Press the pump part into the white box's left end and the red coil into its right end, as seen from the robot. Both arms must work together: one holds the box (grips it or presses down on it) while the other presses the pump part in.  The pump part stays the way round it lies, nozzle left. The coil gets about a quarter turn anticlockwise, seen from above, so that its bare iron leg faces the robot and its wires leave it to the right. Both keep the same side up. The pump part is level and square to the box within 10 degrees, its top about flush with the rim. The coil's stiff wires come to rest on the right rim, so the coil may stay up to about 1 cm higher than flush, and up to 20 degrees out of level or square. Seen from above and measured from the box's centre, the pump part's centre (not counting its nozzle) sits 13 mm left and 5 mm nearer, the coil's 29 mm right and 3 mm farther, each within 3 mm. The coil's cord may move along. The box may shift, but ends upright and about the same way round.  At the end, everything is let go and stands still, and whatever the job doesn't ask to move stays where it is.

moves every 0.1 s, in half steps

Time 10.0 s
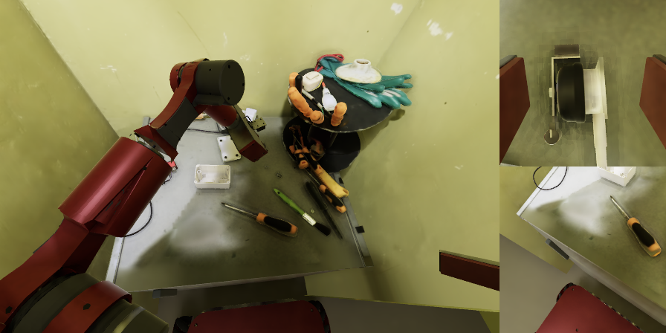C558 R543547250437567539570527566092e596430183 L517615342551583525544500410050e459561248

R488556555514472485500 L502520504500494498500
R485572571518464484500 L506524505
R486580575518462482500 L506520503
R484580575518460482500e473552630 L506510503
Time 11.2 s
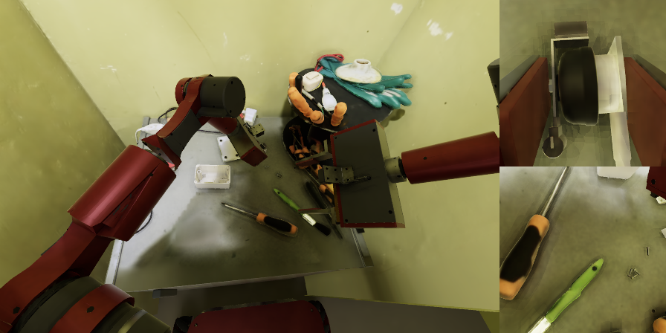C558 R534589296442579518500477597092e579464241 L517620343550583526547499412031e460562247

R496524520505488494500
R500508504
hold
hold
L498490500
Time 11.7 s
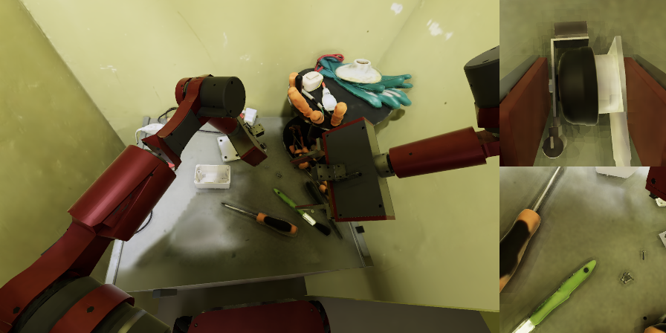C558 R533591299442580517494475597092e578467243 L517620342550583526547499412031e460562247

L496480498
L494462495
L491446493
R489504505 L476448481502508500490
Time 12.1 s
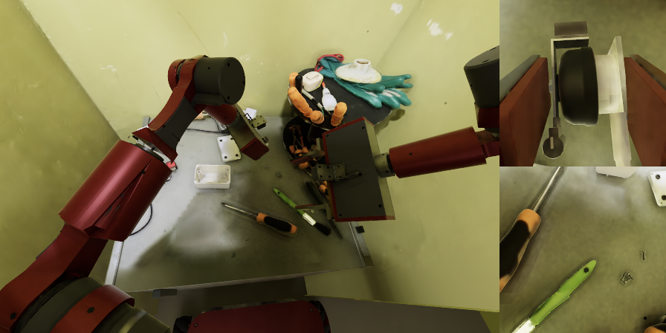C558 R533592299442580517494475597092e578468243 L516610341551582526546500411031e459563247

R481508510 L461456470502516502490
R459518524 L444470458502522502490
R438530536 L431480449504526500490
R425536543 L427484444504528500490
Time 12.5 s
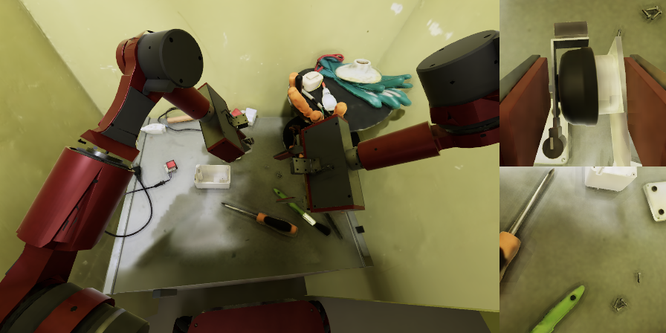C558 R522596305442580517495476597092e573475245 L503603332553582519530503405031e450569245

R417538546 L424488442504530502490
R419540542 L426486442504530502490
R421542540 L426486442504530502490
R439544526 L440496456502522502490
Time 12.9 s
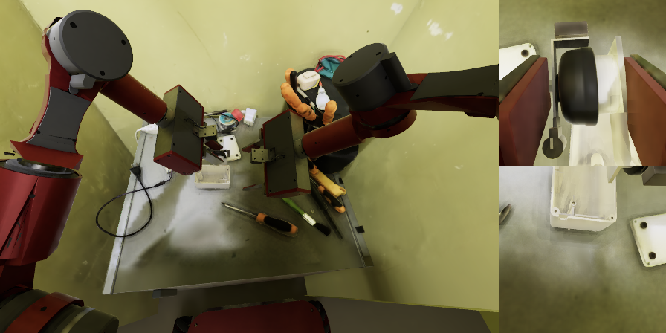C558 R506604314442580517494475597092e566490248 L488601320555583509508506401031e440574243

R452544517e494558519 L451504465502516502490
R469534509e500540516 L474508479500510500490
R481522504 L489512493
R492510501 L496506500
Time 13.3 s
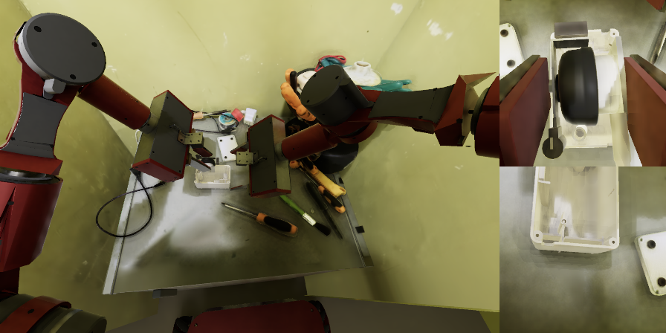C558 R500610316442580516494476597092e566498250 L483602316555583506502506400031e436576242

R498504500
hold
hold
R496504500
R490510499502502500500
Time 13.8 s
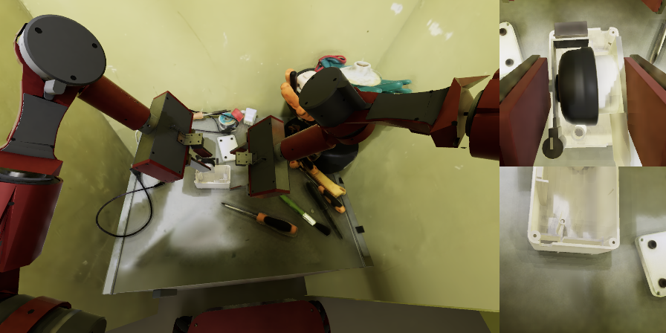C558 R499611316442580517494475597092e565499250 L483602316555583506502506400031e436576242

R482522500502502500486
R476530500500502502486 L500502500
R476532504500502500495 L500504498502502500490
R477532506 L500508496502504500490
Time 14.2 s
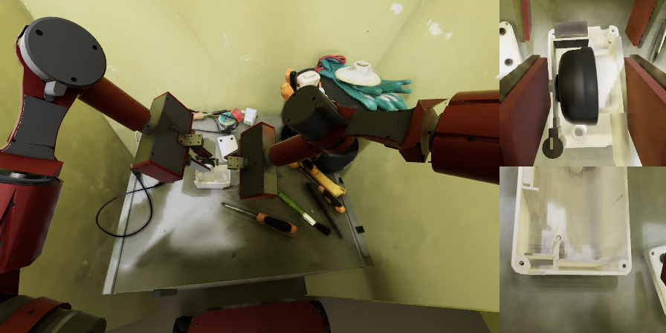C558 R495616317442580518496475597078e564505250 L483603316555583506501507400031e436577242

R482526502 L501512494502504498490
R488518501 L500514496
R494508499 L500512498
L500508498
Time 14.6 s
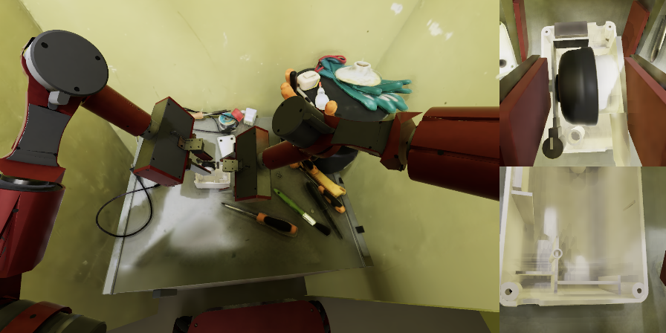C558 R492619317442580518496475597078e563509251 L483605315556583506499507400031e435578241

R500500500500500500471
R500500500500500500471
R500500502500500500489
R500500500500500500489
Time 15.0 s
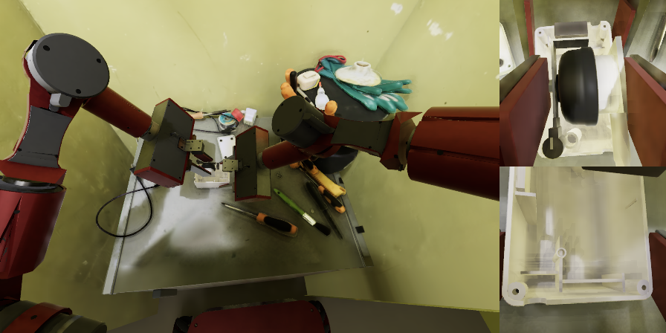C558 R492619317442580518496475597060e563509251 L483606315556583506500507400031e435579241

R500500500500500500489
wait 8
L498502502
L494502503
L490506503498500500490
L490512503496498500490
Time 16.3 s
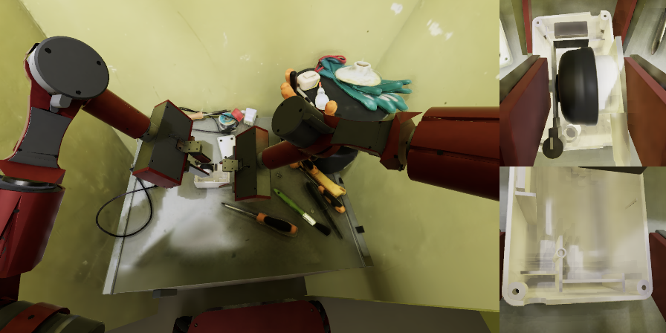C558 R492619317442579519496474597060e563509251 L482607315556583505500506400031e435579240

L494510501
L500508500
L500504500
hold
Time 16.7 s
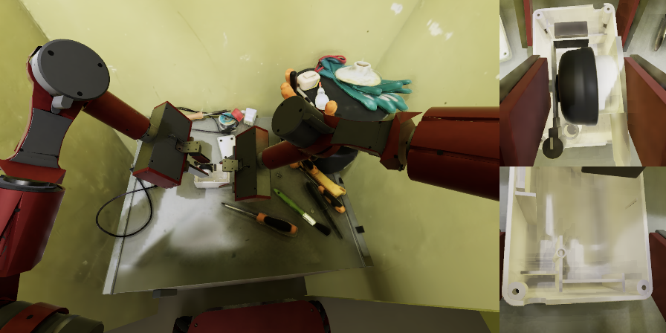C558 R492619317442579519496474597060e563509251 L482608316556583505500506400031e434579240

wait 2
L500504498498500502490
L500506498497502506490
L500508500497502506490
L500512500497500506490
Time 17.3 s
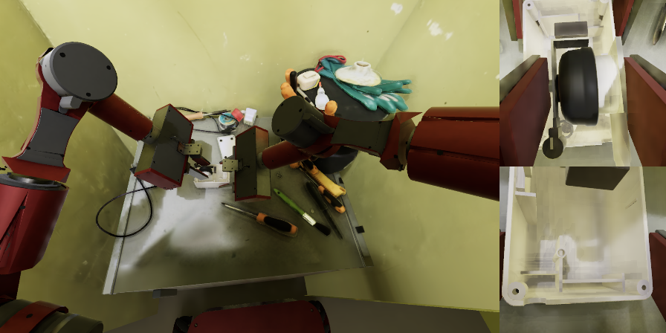C558 R492619317442579519496474597060e563509251 L481610315554584503499504400031e434578241

L500514500
L500516500
L500516500
L500514500
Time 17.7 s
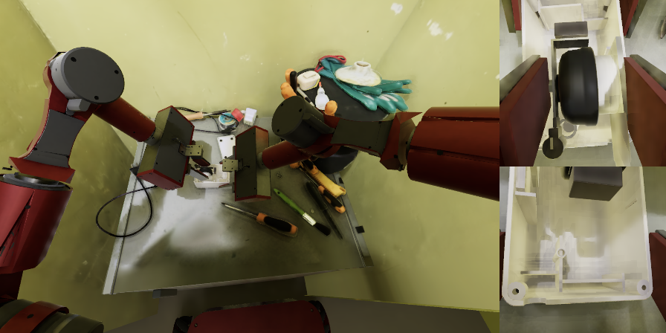C558 R492619317442579519496474597060e563509251 L481612316553585503500504400031e434578241

L500510500
L500508500
hold
hold
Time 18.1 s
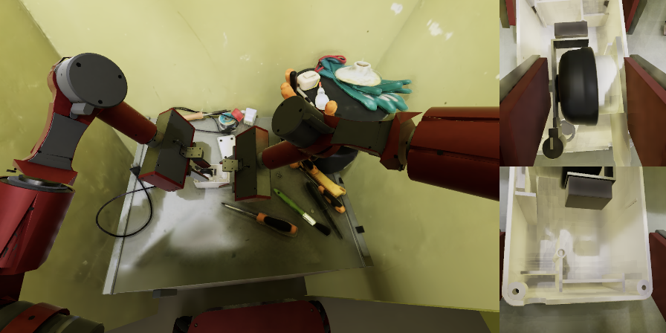C558 R492619317442579519496474597060e563509251 L481614316553585503499504400031e434579240

hold
hold
hold
L502500500
L502500498
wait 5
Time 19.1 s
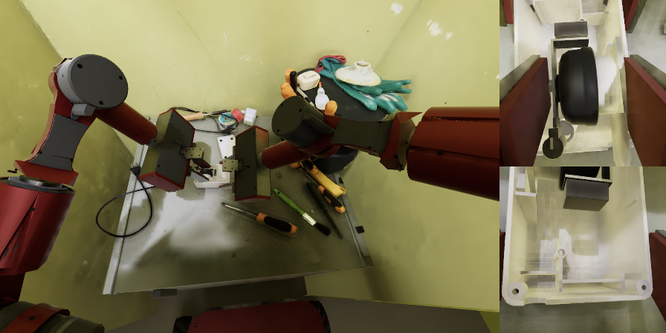C558 R492619317442579519496474597060e563509251 L481614315553585503500503400031e434579240

L500500500498500500514
L500500500498500500506
hold
hold
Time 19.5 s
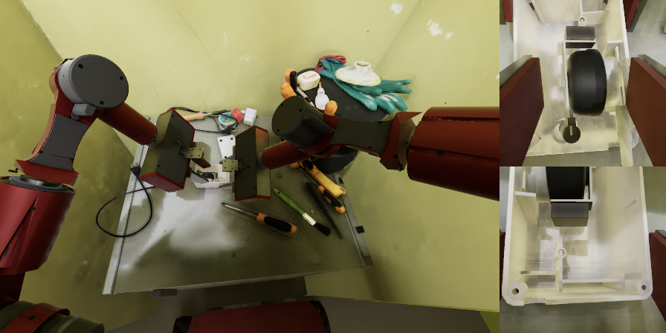C558 R492619317442579518496474597060e563509251 L481614315553585502500503400037e434579240

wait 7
L500496500
L500490500
L500484500
L500480500
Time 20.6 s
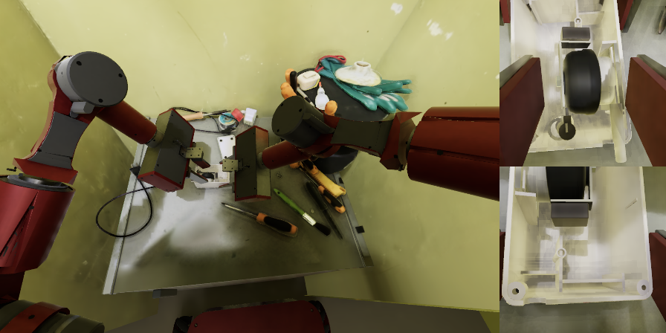C558 R492619317442579518496475597060e563509251 L481614315552585502499502400037e435578241

L500486502500498502500
L500494502500494504500
L498500502497492508463
L498506502495490510463
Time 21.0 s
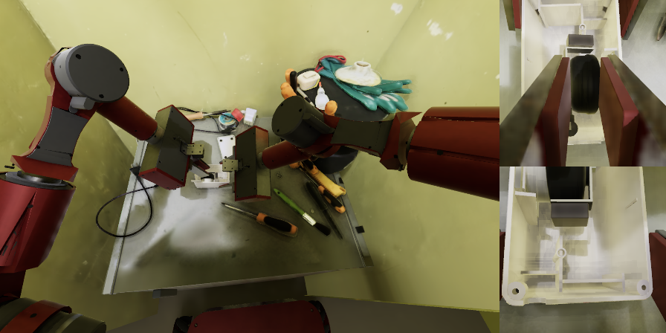C558 R492619317442579518496475597060e563509251 L481612315549587503504501400006e436578241

L500510500497492506488
L500510500
L500514500
L500518500
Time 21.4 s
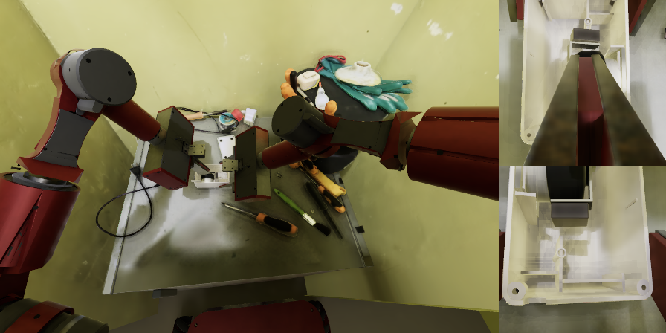C558 R492619317442579518496475597060e563509251 L481613316548588504507501400000e436578241

L500518500
L500518500
L500514500
L500510500
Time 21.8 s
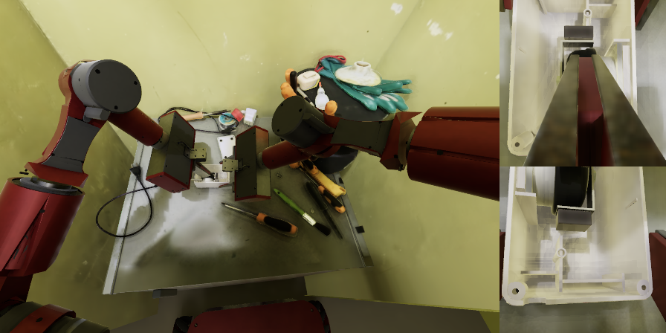C558 R492619317442580519496475597060e563509251 L481616316548588504507501400000e436579240

L500504502
hold
hold
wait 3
R500500500500500500520 L500492500
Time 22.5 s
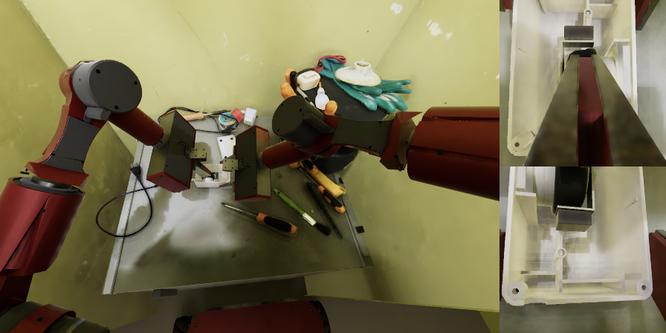C558 R492619318442580519496474597067e563509251 L482616316548588504507501400000e436578241

R500500500500500500520 L500480500
R500500500500500500507 L494464501502506504500
L490454503503514508500
R502498498 L477460508507530515540
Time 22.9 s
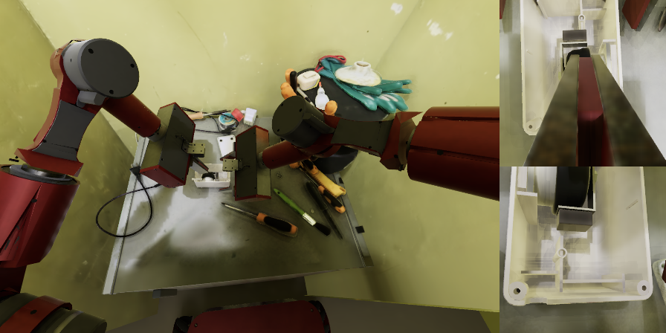C558 R492619318442579519496474597080e563509251 L480610316544590501498502400010e436574244

R504496498 L465470512510544519540
R512480497 L456476516514550524540
R523468492 L454480515513554526526
R533454489 L454482515513556526510
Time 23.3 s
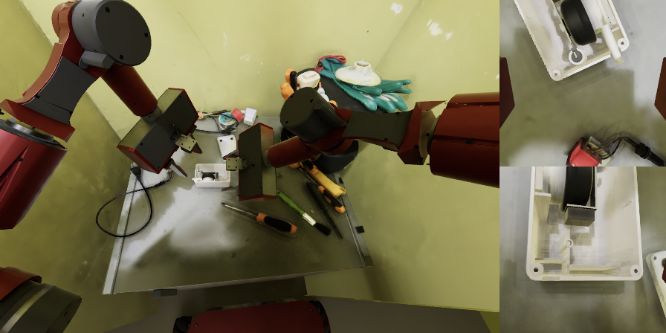C558 R495616316442579519495474596080e563504250 L472606318529596496464508407064e432563250

R542446486 L452480515515556526500
R553440473 L452482515515556528500
R560440460 L454484515513554526500
R570438447498500502500e545400489 L458490516514550524500
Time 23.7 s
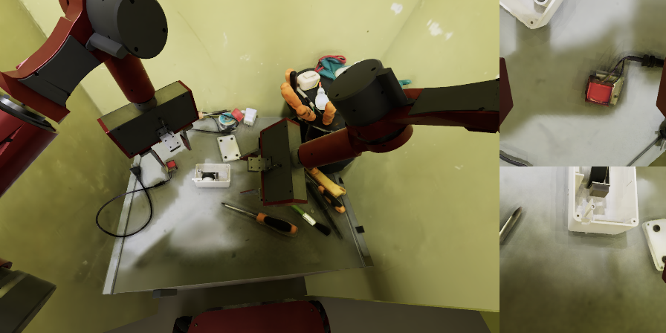C558 R506605310443580518495474596080e567488247 L463603321509600499426506433066e429555253

R574440441e557402490 L462498514512544521500
R577438438 L473518509509530515500
R577440436 L483534504505516509500
R572442441500500500500 L492534501502506504500
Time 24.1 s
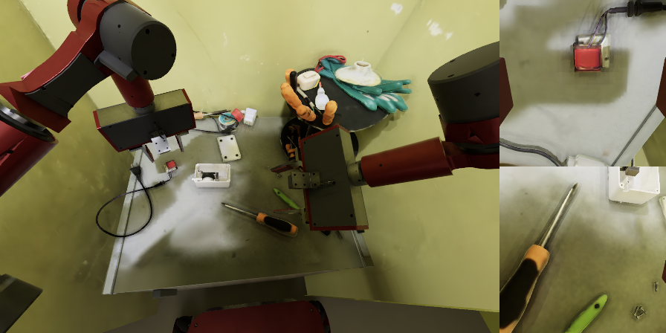C558 R524592294442580517494475597080e580466243 L457605323498600506412500452066e425556253

R568446445 L498526502
R550458459e552446485 L500514502
R533472473e541464492 L500504500
R515488488
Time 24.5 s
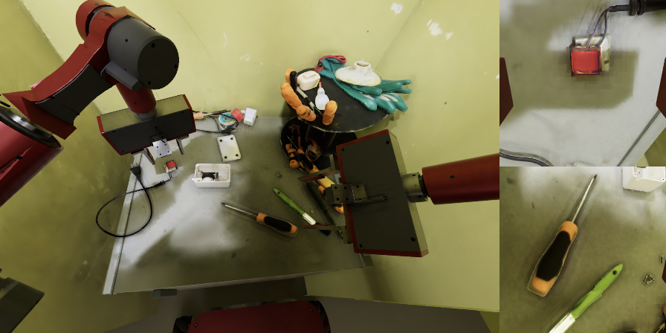C558 R534585286442580517494475597080e588456240 L457608324497600506412500452066e425557252

R504496498
hold
hold
L498508502500500500484
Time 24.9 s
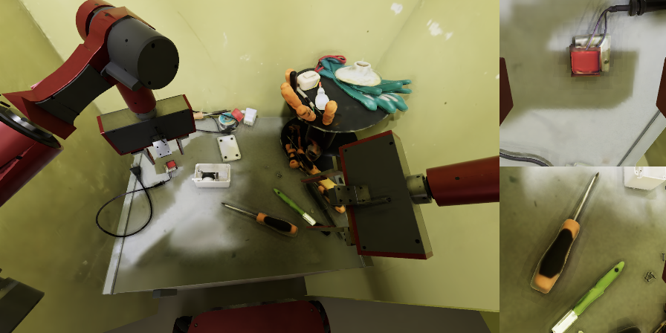C558 R535584285442580517494476597080e589455240 L457608324497600506412500452061e425557252

L494514503500500498484
L491526505498500498495
L489536507
L491536505
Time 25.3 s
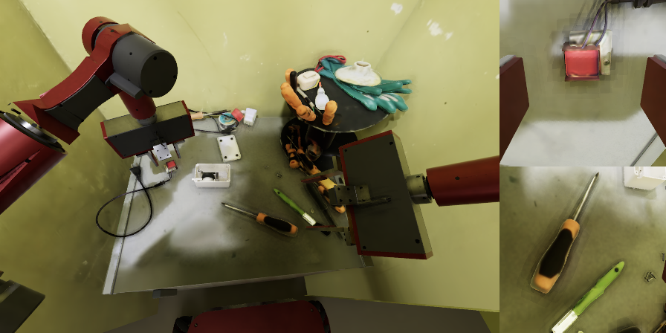C558 R535584285442580517494476597080e589455240 L455614325498600505412501453051e425558252

L496532504
L498522502
L498514500
L500508500
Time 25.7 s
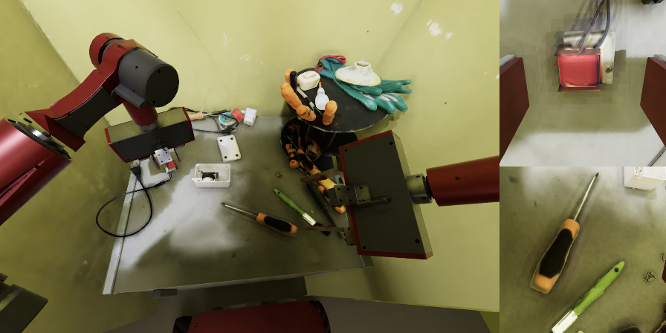C558 R535584286442580517494476597080e589455240 L454618325498600505412501452051e425560251

hold
hold
hold
L500506500
L498514500
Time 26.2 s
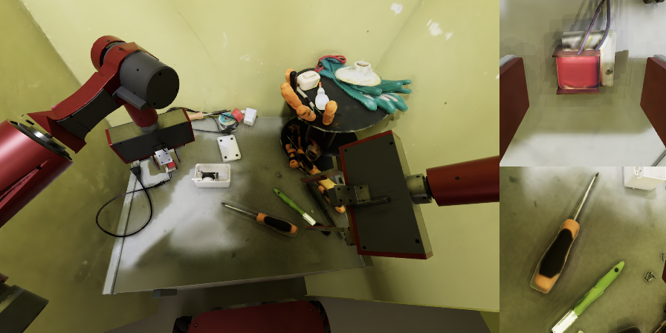C558 R535584286442580517494476597080e589455240 L454619325498600505412501452051e425561251

L498522500
L500526500
L500518500
L500510500
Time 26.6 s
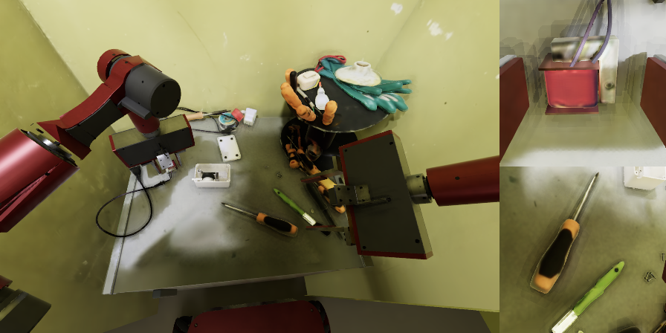C558 R535584286442580517494476597080e589455240 L454624325498600505412501452051e425562250

L500504500500500500473
L500502500500500500473
L500500500500500500491
L500500500500500500495
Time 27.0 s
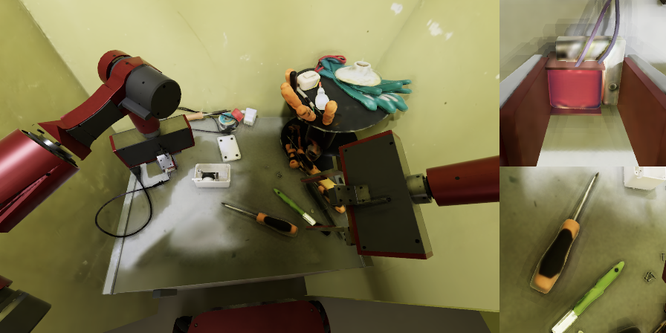C558 R535584286442580517494476597080e589455240 L454624326498600505412501452029e425562250

L500500500500500500495
L500500500500500500495
L500500500500500500505
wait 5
L500488498
L502478496
L510460485500496500500
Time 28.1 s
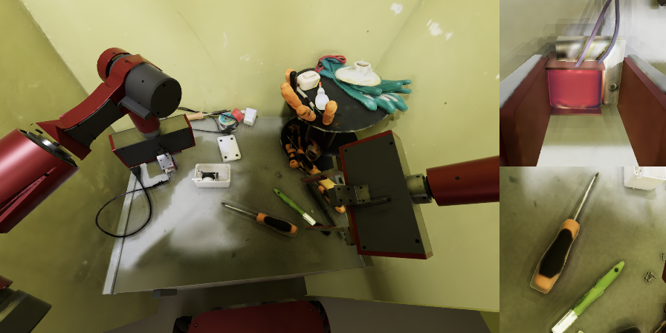C558 R535584286442580517494476597080e589455240 L454623325498600505412500453029e425562250

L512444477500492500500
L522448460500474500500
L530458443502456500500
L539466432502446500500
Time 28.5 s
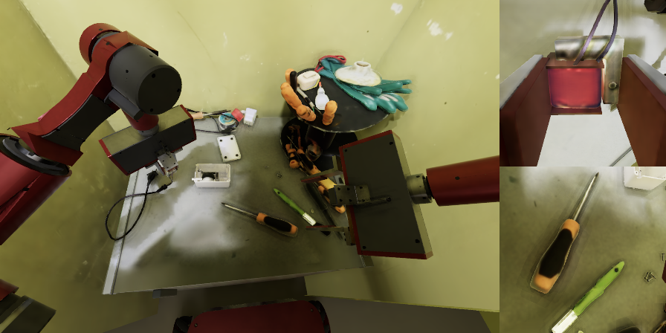C558 R535584286442580517494476597080e589455240 L459610315496600505427501431027e427566248

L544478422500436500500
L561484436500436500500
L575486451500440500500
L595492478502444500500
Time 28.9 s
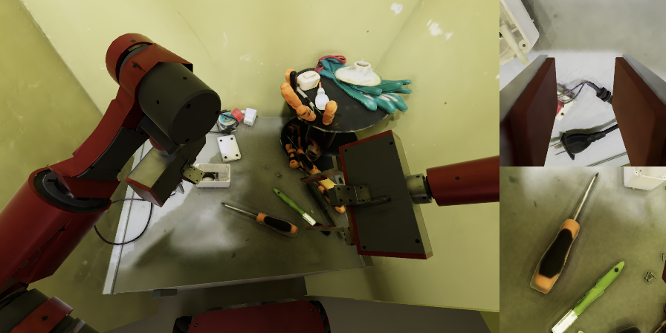C558 R535584286442580517494476597080e589455240 L473607303494600503468501405025e438573245

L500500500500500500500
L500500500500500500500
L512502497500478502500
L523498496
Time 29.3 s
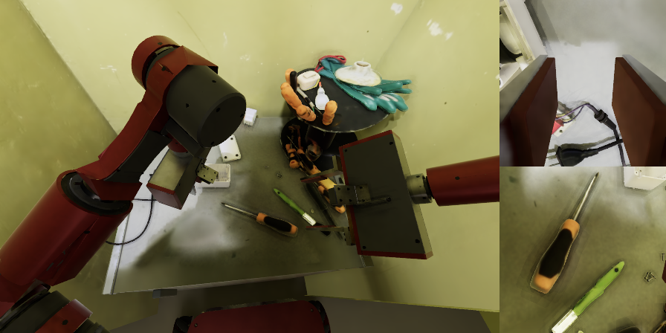C558 R535584286442580517494476597080e589455240 L477607303495600503473501404025e444573245

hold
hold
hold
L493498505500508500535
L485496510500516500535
